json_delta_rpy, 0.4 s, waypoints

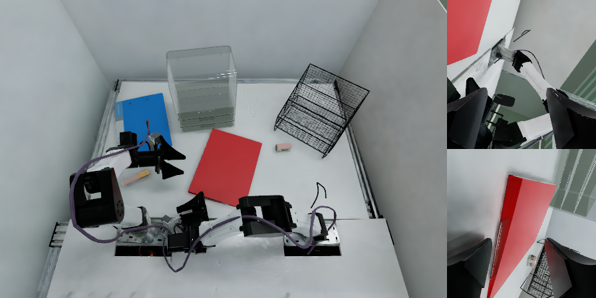R 109 103 45, 87 20 -45, 43 11 89, 63. L 213 172 162, 23 -94 -27, 34 -19 92, 71. Camera -166 17 965, 48 0 -88, 0 -100 0

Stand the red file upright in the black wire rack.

{"right": {"position": {"x": 11.2, "y": 14.3, "z": 5.0}, "rotation": {"roll": 1.6, "pitch": -2.5, "yaw": -0.5}, "grip": 0.69}, "left": {"position": {"x": -4.7, "y": -3.9, "z": 9.3}, "rotation": {"roll": -3.3, "pitch": 0.5, "yaw": -1.2}}}
